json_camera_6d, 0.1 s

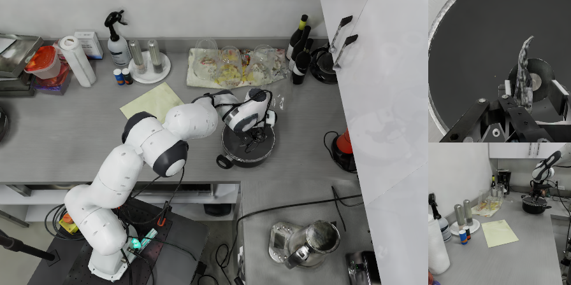R 159 -22 1537, 0 46 89, -63 -69 35, 45. Camera 1474, 0 -45 -89
{"arm": {"position": [0.159, -0.022, 1.537], "rotation": [-0.773, 0.565, -0.290, -0.635, -0.688, 0.352], "gripper": 0.045}}

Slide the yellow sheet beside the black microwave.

{"arm": {"position": [0.159, -0.024, 1.532], "rotation": [-0.773, 0.565, -0.289, -0.635, -0.688, 0.351], "gripper": 0.044}}
